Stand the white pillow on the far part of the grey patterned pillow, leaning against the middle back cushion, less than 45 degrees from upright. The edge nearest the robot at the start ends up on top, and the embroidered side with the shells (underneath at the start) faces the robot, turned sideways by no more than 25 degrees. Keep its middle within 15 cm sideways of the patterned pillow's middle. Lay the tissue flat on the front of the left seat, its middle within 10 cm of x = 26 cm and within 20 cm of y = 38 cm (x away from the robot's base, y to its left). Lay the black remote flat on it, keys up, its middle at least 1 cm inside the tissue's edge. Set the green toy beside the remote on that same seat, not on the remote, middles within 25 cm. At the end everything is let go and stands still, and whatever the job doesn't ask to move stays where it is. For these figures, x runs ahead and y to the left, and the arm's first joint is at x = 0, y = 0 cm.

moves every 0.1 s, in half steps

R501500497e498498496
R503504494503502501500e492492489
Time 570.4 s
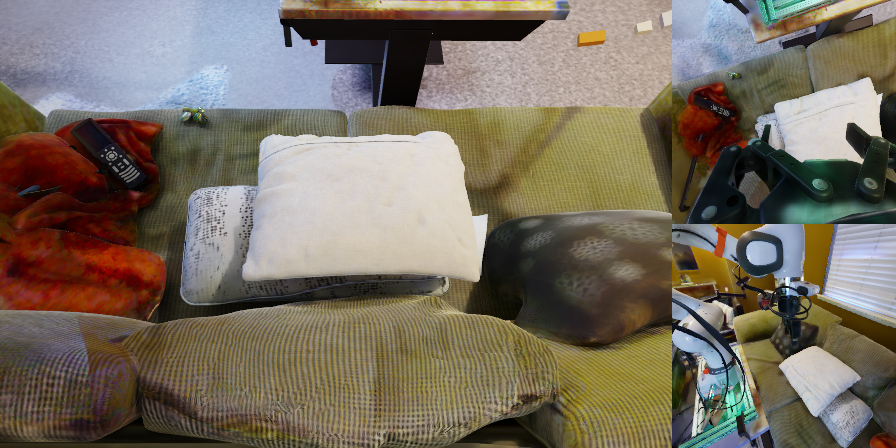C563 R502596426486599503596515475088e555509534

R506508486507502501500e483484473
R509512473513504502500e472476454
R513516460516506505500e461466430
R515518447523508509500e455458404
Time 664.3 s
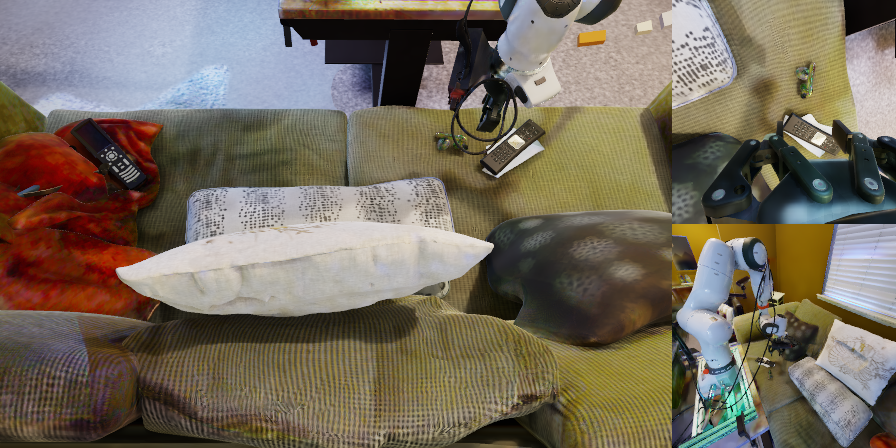C563 R580696412500598518528483594061e577527442

hold
hold
hold
hold
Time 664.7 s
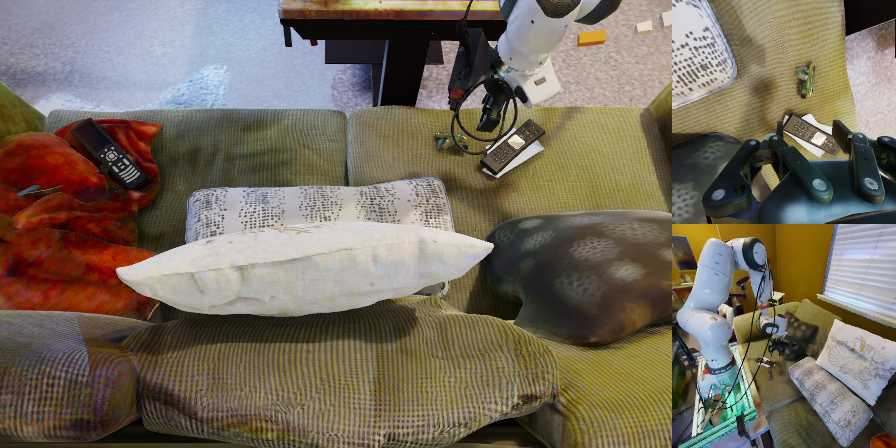C563 R580696412500598518528483594061e577527442

done
